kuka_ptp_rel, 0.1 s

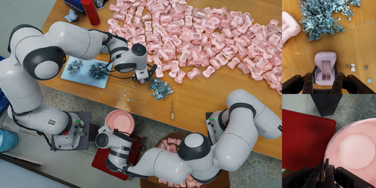R joints -47 -72 136 -83 56 127 -8, -93 190 -118, 4 -6 -100, 98 -18 5, 7. L joints -20 26 -34 -129 29 147 44, 299 32 24, 0 1 -100, -86 51 1, 41. Camera -111 18 1087, 27 0 -96, -1 -100 -1

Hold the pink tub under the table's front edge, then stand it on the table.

R: PTP_REL {A1 -0.25, A2 0.28, A3 -0.23, A4 -0.89, A5 0.36, A6 0.09, A7 -1.12}
R: GRIP(0.5)
L: GRIP(0.3)
